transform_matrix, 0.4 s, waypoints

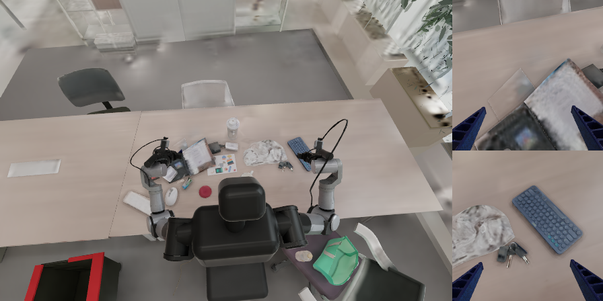R 398 -494 276, 63 -14 -76, -29 -95 -7, 103. L 541 326 237, 80 -21 -57, -26 -97 -1, 103. Camera -103 33 1374, 47 -3 -88, -9 -100 -1
right matrix: 0.715 -0.294 0.635 0.398 -0.266 -0.953 -0.143 -0.494 0.647 -0.067 -0.759 0.276; gripper: 0.103
left matrix: 0.546 -0.259 0.797 0.541 -0.157 -0.966 -0.206 0.326 0.823 -0.013 -0.568 0.237; gripper: 0.103

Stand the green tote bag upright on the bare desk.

right matrix: 0.643 -0.633 0.431 0.277 -0.561 -0.773 -0.297 -0.577 0.521 -0.051 -0.852 0.287
